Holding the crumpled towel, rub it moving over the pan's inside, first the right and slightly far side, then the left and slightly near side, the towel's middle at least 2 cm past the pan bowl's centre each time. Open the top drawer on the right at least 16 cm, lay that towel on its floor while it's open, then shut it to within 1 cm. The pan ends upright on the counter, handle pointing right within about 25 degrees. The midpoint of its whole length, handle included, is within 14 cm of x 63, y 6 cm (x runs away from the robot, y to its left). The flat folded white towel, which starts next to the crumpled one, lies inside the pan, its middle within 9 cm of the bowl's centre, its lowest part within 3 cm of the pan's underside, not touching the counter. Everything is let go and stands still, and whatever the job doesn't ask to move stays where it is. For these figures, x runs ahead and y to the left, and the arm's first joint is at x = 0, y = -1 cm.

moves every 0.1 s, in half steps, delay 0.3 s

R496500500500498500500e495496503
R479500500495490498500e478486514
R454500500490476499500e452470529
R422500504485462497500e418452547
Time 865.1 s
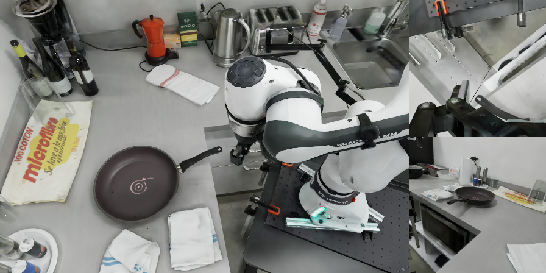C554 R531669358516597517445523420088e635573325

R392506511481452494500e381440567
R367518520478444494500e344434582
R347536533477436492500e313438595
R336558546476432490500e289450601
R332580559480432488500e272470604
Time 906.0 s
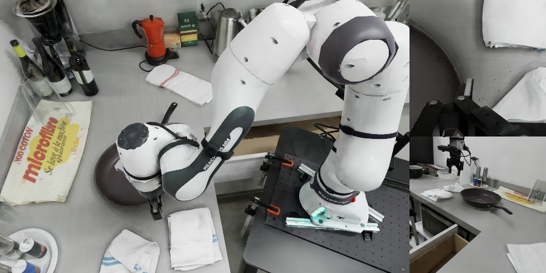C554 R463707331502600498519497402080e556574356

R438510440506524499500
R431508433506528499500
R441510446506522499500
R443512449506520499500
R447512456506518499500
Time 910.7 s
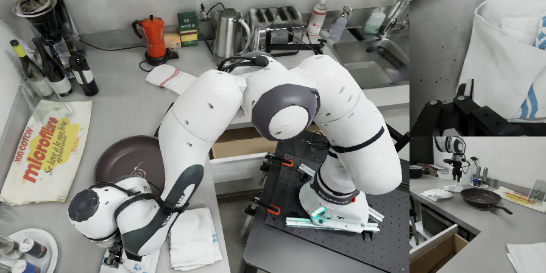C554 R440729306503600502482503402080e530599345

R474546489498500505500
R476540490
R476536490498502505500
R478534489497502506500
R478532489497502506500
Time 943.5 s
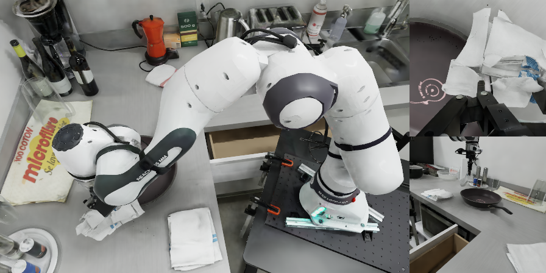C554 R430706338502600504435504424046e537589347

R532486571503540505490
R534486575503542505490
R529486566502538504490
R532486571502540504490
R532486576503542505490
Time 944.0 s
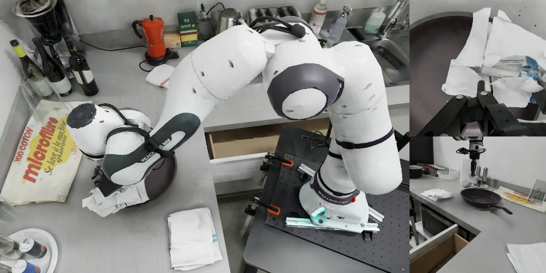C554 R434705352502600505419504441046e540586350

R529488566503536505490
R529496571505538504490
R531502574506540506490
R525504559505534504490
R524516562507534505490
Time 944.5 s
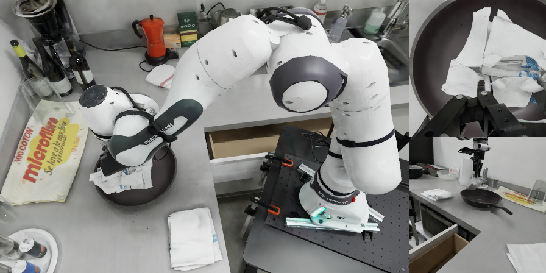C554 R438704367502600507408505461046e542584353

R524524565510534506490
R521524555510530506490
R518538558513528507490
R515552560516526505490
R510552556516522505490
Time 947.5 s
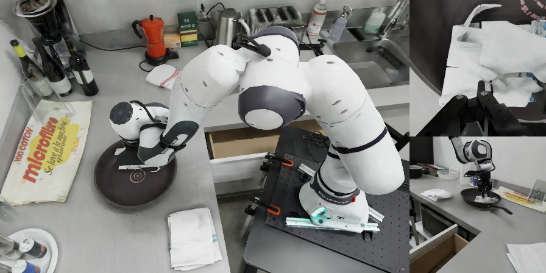C554 R444731398502596528400502500046e532596354

hold
hold
hold
hold
hold
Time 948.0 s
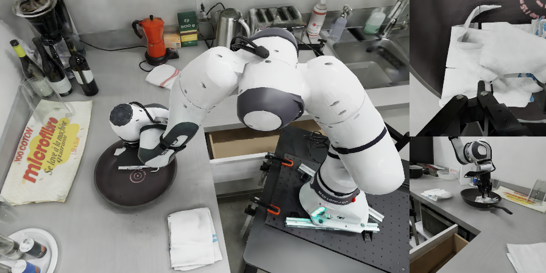C554 R443732399502596529400502500046e531597354

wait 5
R499502498497500499490
R496502497
R486506492493500499490
R479510486488500500490
R474516478482500501490
R472518470477502499490
R477522458470502498490
R483522448464500497490
R487524430458500498490
R489524417455500497460
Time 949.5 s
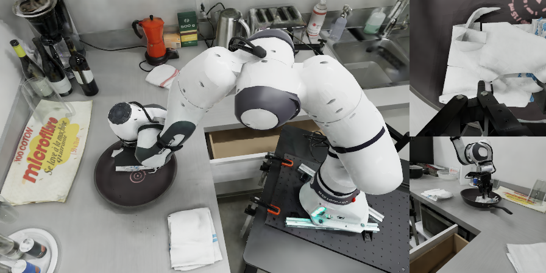C554 R441733397501597524400501500046e530599356

R494516405455498497460
R496510395455498497460
R497502390460496497490
R500496391463498495490
R505492397468498495490
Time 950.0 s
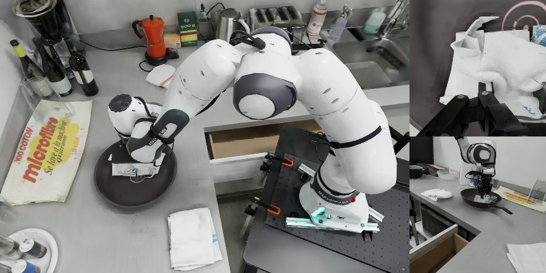C554 R439736390500600506400500501044e531600362

R507490405472498495490
R510490422477498495490
R518488433479498495490
R523486442481498494490
R524486448484496495490
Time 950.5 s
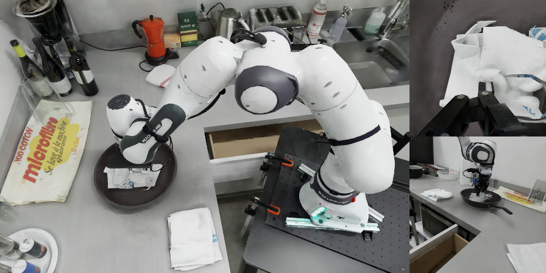C554 R437736378500600491400500501044e531600365

R532488453484496495490
R537488459486496496490
R543488461486498496490
R542488464488498495490
R543488465488498495490
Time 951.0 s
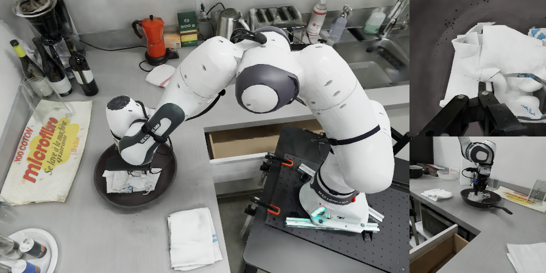C554 R437735374500599487400500500044e531600365

R540488469489498497490
R537488468489498497490
R534488470491498496490
R529488470492498498490
R528488471492498498490
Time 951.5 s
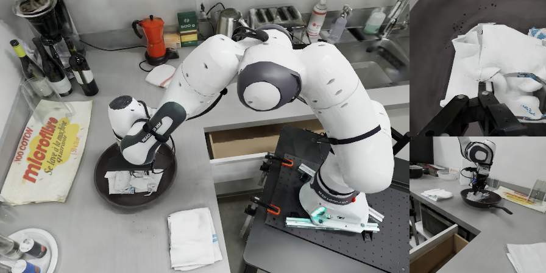C554 R440735373501599486400501500044e532599365

R526488472492498498490
R526488472492498498490
R521488475492498498490
R515490481495500498490
R506490490
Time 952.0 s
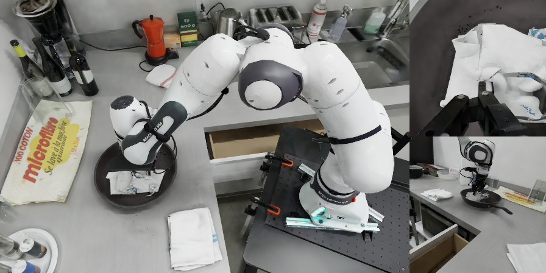C554 R442735372502599485400502500044e533598365

R501492497
R495492503
R493494504
R493494504
R493494504
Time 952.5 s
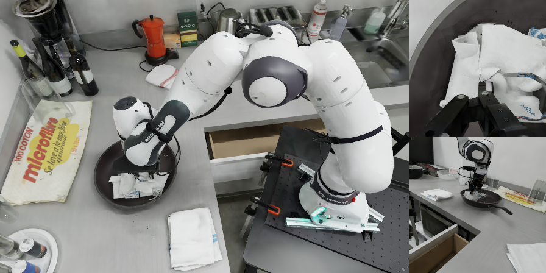C554 R445735369503598482400503500044e534596365

R493494504
R495496503
R495498503
R495498503
R494500501
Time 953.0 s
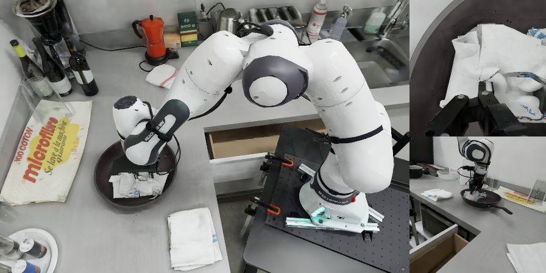C554 R444734369502598482400502500044e534596365

R496500500
R496502502
hold
hold
R498504501
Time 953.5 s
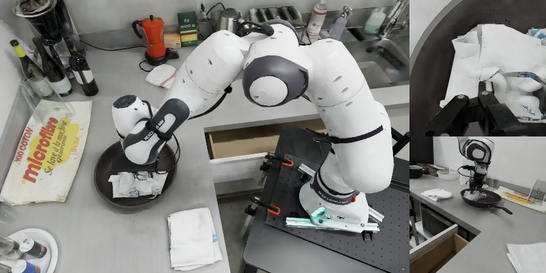C554 R444734370502598482400502500044e535596365

R498504501
R498504501
R498504501
R500494500
R500482500
R503454501504498498490
R505428502505496497490
R511400503507496496490
R515384503510494497490
R524384510511494496490
R534390516513494495490
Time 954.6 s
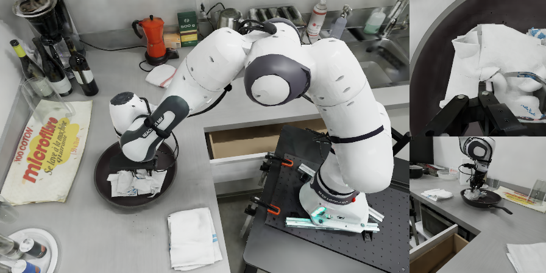C554 R443729370503598482400503499044e536594365

R552408533517496493490
R568424545517496493490
R583448557517496493490
R594464565517496493490
R592476560514494492490
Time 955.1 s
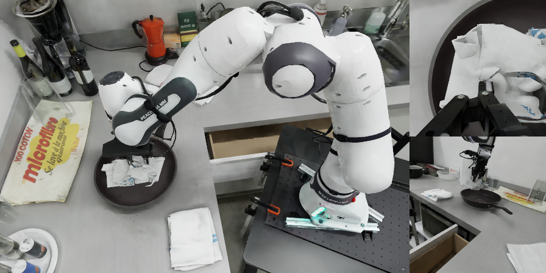C554 R444710372506599485400505495044e543585362

R593482563514494492490
R593486563512492493490
R595488567513492495490
R581490552511492496490
R579488553511492496490
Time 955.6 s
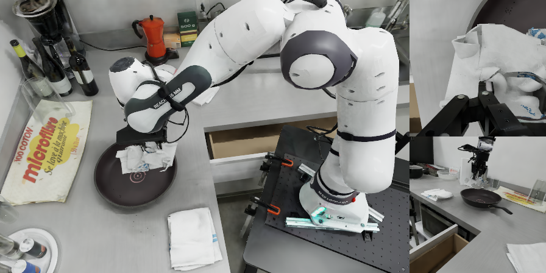C554 R456705382510599492401510494044e550579361

R580488555512492498490
R585490561512492498490
R572490549511494499490
R572490552511492499490
R573490554513492500490
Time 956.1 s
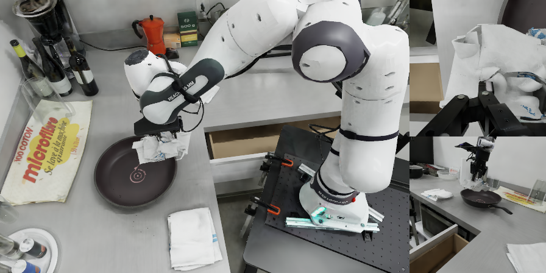C554 R469704393515599496401514492044e555575362

R579492562513490500490
R566492551512492500490
R566492551512492500490
R570494553513490502490
R577496558514490501490
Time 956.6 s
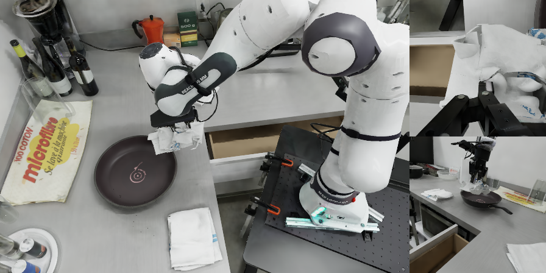C554 R481703404519598500402519491044e560573363

R563496545511492503490
R567500543511492503490
R570504541513492502490
R580508547513490502490
R587516544513490502490
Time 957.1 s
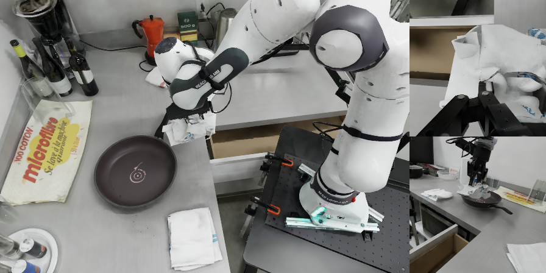C554 R492703414522597505403522490044e565571363

R592522539513492502490
R593524533513492502490
R567516518511492503490
R564520513510494506490
R567526509510494506490
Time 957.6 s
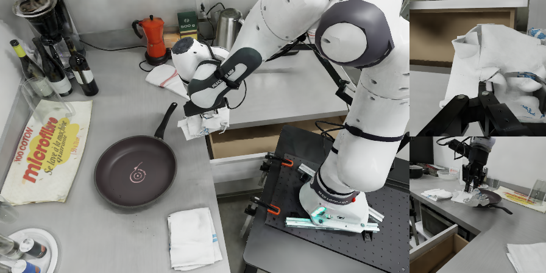C554 R507707423525596510404526489044e568569364

R576534511512496505490
R563526507510496506490
R559534504510498506490
R556542503511498508490
R558548502513498507490
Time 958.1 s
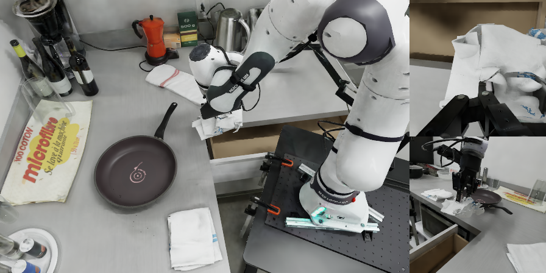C554 R520712427527595514405528489044e571569366

R556566502510496506490
R547580499510496506490
R538582498508498507490
R528592496508498507490
R518598495507498508490
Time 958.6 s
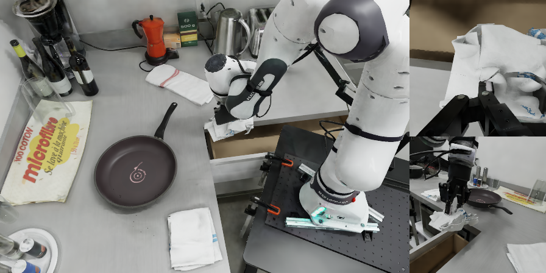C554 R532720430527594519405529490044e571570368

R510598493506496506490
R504602491502496508490
R500604496499496507490
R497600499499496507490
R497602504498496508490
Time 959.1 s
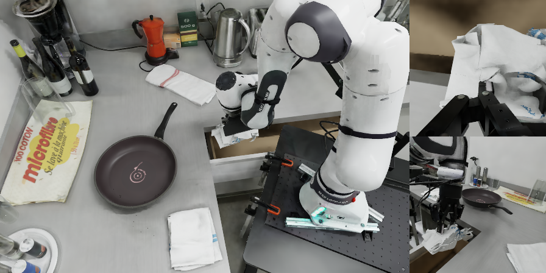C554 R539735431527594523405529492044e561576375

R497604504493496508490
R496592502493496508490
R501596502490496510490
R504598500486496512490
R500580496486496512490
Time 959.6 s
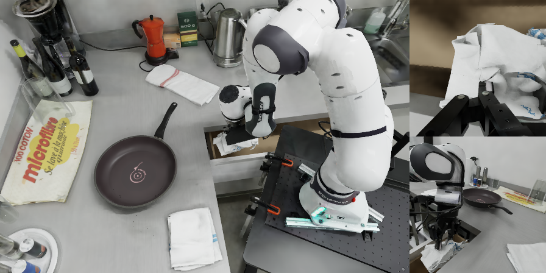C554 R542752432525594522404528491044e549589381

R506580494484496513490
R508580493484496513490
R501562490486496512490
R503562489486496512490
R502558487486496512490
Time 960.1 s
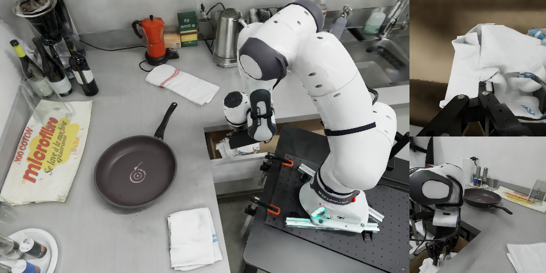C554 R546766434524596516404526489044e544601391

R502552487487496514490
R502548487487496514490
R500542487489496513490
R495536487491496512490
R491530484492496511490
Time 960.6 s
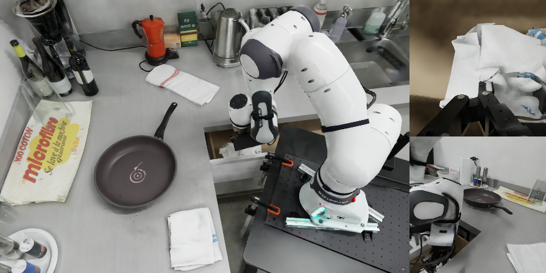C554 R550776435522597510404523487044e547610400

R489526483492496511490
R488524482492498511490
R486520483492498511490
R489518483494498510490
R490518485494498510490
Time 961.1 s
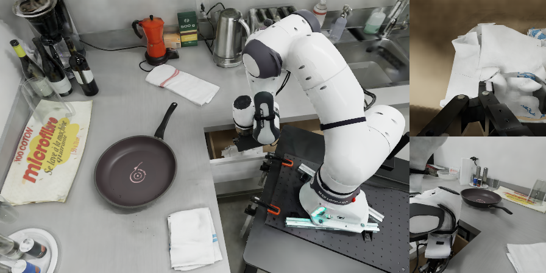C554 R553782436521598506403521486044e550614405

R489514483494496510532
R485510481494496510532
R483506482496498509532
R482504480497498511524
R481504481497498511514
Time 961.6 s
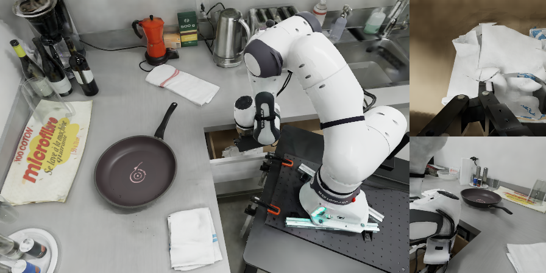C554 R554784436520598505403520486048e552617408

R482504480496498509505
R488504482497498506500
R492500486
R497498490
R501496493
